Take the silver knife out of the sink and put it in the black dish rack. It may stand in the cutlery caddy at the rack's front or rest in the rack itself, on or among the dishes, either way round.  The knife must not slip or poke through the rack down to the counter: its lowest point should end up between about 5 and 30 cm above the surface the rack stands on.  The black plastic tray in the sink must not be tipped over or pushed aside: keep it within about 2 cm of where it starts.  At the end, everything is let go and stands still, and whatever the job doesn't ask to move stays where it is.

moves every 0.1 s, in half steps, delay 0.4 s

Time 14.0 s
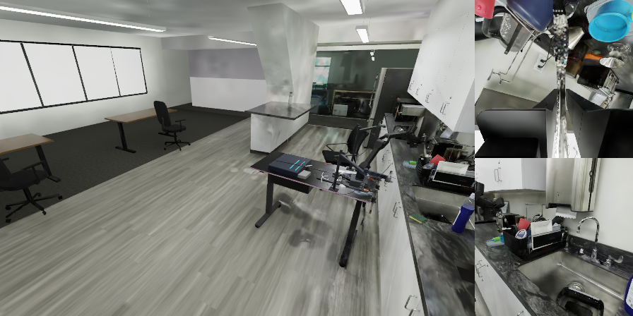C523 R940675739592538495487542590008

R517558484499510516492
R515570477499512516492
R512572474499512516492
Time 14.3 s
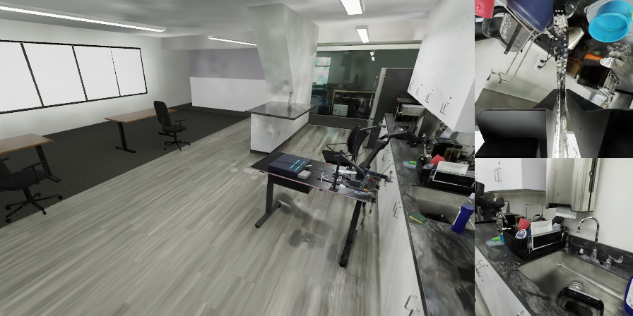C523 R941676739592540495487542590008

R509568478498510514492
R508560481499508510492
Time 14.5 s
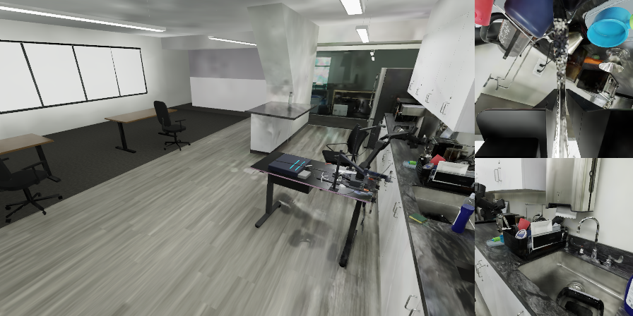C523 R942682738589545492487542590008

R505548485500506508492
R505542489500506506492
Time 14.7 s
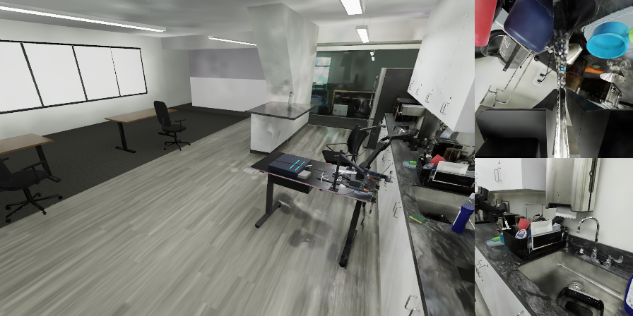C523 R944689735586549488489541590008

R504526495
R503518497499502504492
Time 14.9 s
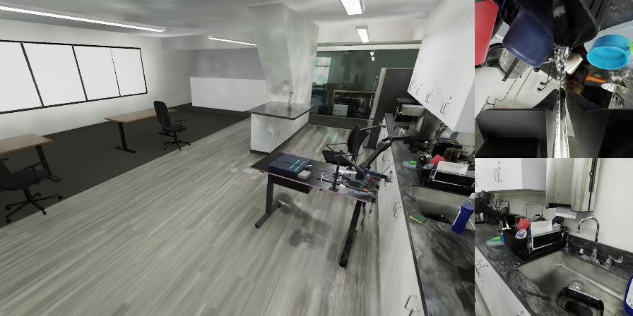C523 R944695733584553485490542590008

R502510499
R501504498
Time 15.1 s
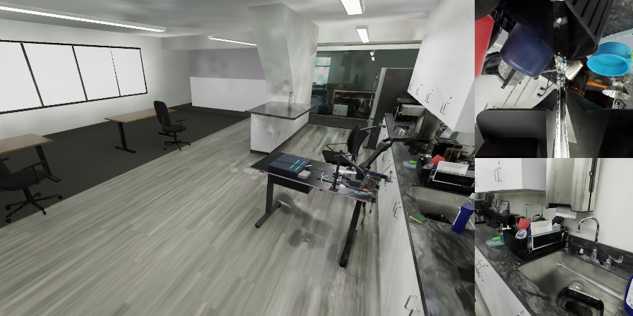C523 R944699732582555484490542590008

hold
hold
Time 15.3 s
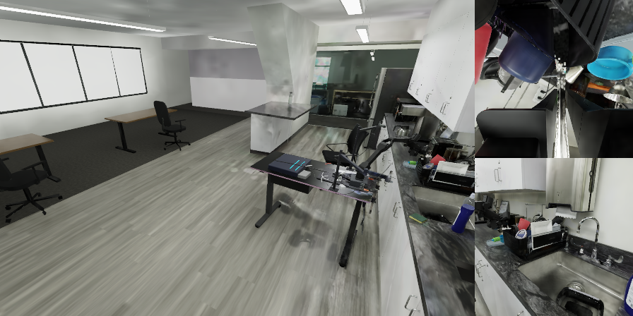C523 R945701732582555483491541591008

R499502502500500500534
R499502502500500500534
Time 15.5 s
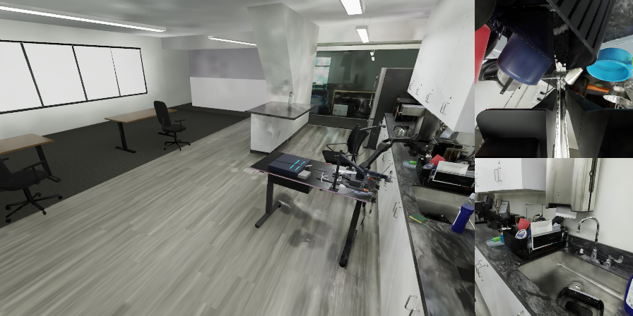C523 R945701732581556483491542590008

R500504500500500500529
R500502500500500500508
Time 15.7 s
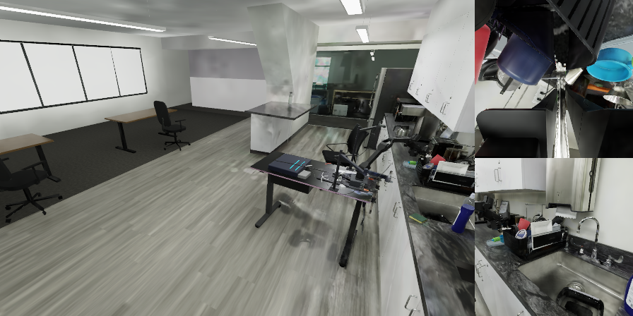C523 R945701732581556483491542590008

hold
hold
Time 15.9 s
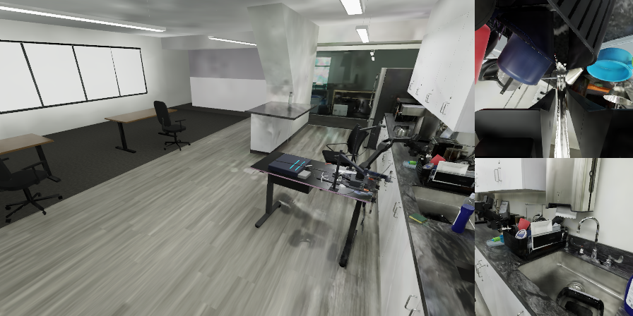C523 R945701732581555483491542590034

hold
hold
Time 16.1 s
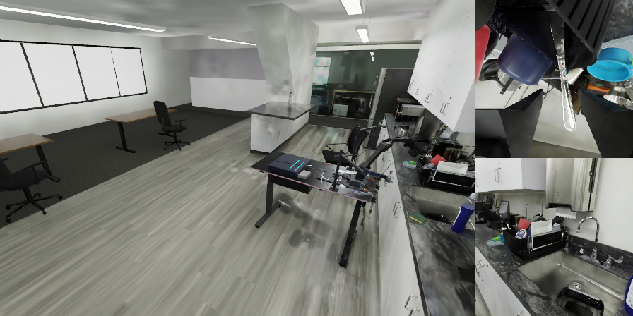C523 R945701732581555483491542590043

R489496503
R478492504500498500500
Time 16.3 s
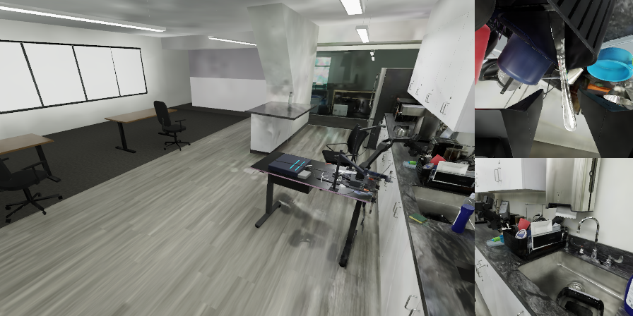C523 R945701732581555483491542590043

R450480512500494500500
R433470515500492500500
R428470516500494500500
R435470516500494500500
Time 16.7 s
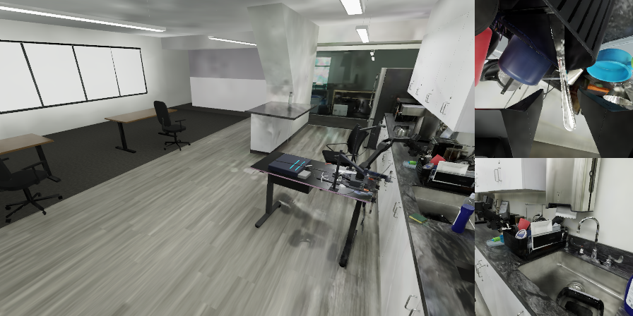C523 R943701732581556483491542590043

R453480511
R471488506500496500500
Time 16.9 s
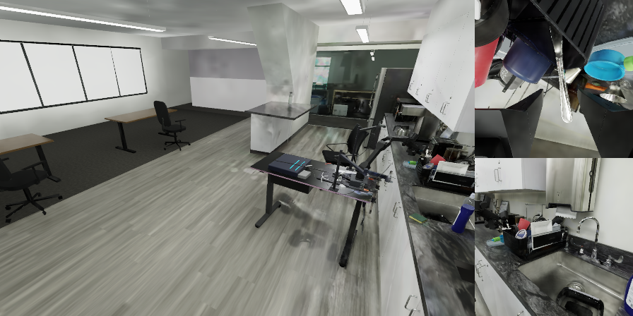C523 R936698733582555485489542590043

R487496502
R496500501
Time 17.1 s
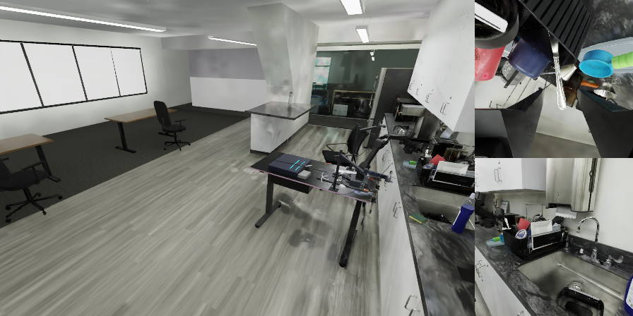C523 R930694735582555487487542590043

hold
hold
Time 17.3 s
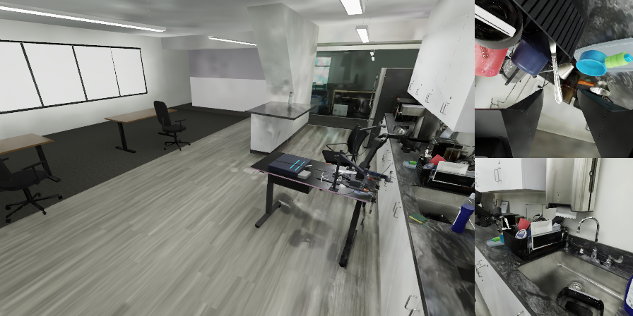C523 R926693736582555487486542590043

hold
hold
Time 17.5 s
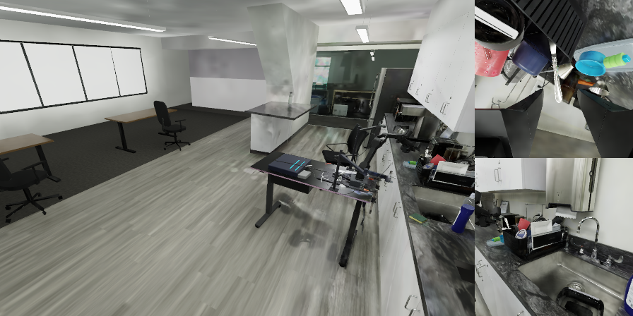C523 R926693736582555488485542590043

hold
hold
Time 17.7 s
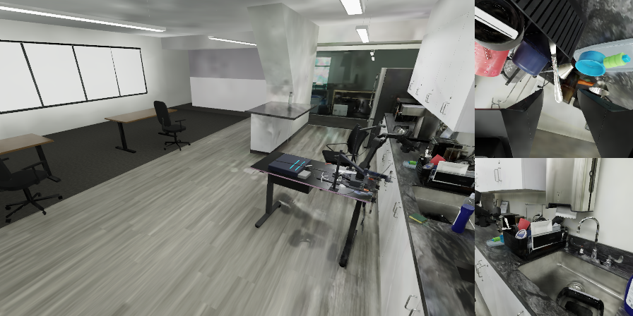C523 R926693736582555488485542590043

hold
hold
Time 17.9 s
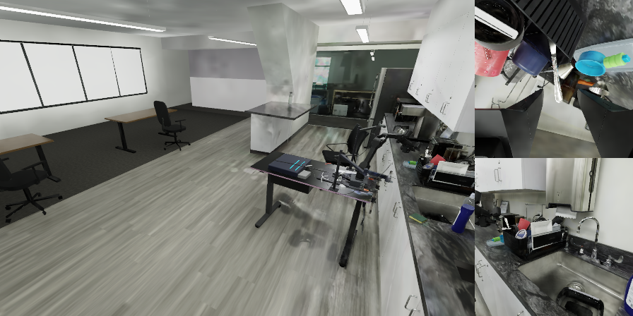C523 R926693736582555488485542590043

hold
hold
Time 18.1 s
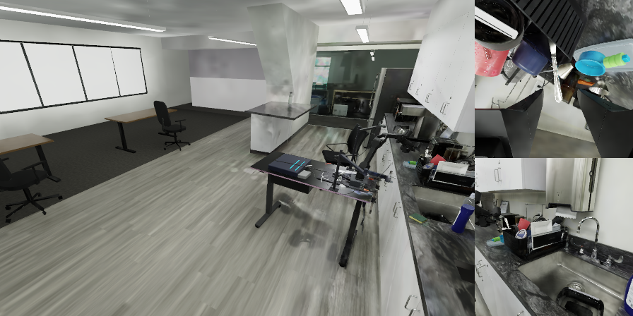C523 R926693736582555488485542590043

hold
hold
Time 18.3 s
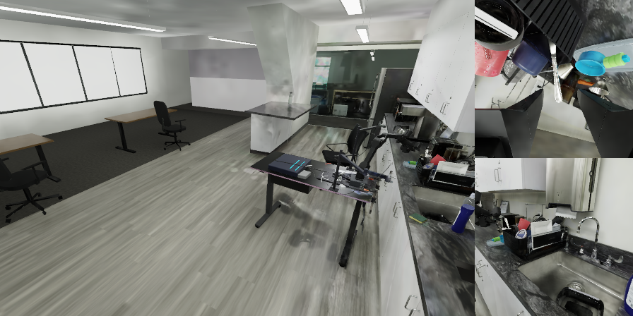C523 R926693736582555488485542590043

hold
hold
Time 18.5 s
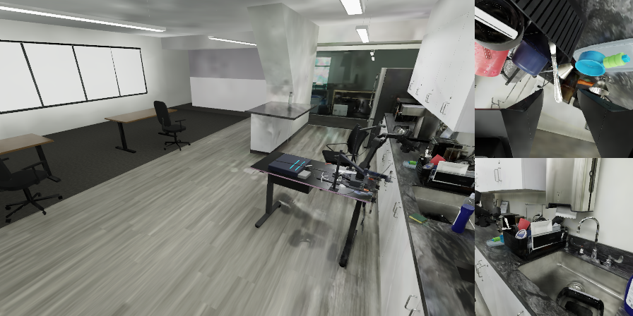C523 R926693736582555488485542590043

done
